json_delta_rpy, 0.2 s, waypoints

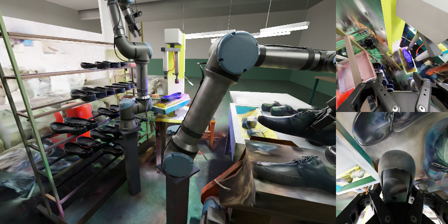R 382 -692 236, -5 50 -86, -99 -14 -2, 83. L 259 542 688, 47 0 -88, 1 -100 1, 88. Camera -449 -805 523, 57 75 -33, 79 -61 0

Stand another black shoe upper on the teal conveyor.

{"right": {"position": {"x": 36.8, "y": 21.5, "z": 27.6}, "rotation": {"roll": 4.8, "pitch": 1.4, "yaw": -12.7}, "grip": 0.48}}
